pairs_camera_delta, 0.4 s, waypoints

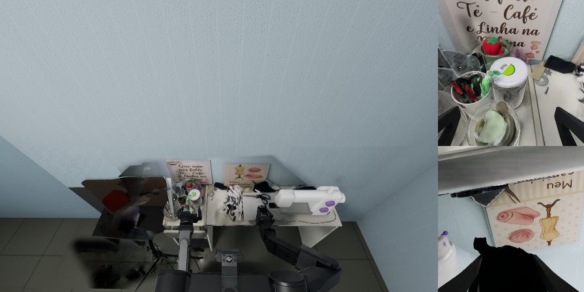R 277 405 1180, -5 -68 74, -99 -7 -13, 50. L -176 391 1167, 3 -44 90, 100 -3 -4, 99. Camera 1292, -3 -67 -74

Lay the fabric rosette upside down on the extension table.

R: position x=+30 y=+8 z=+22 rotation rx=+0.1 ry=+9.1 rz=-4.3 grip=-3
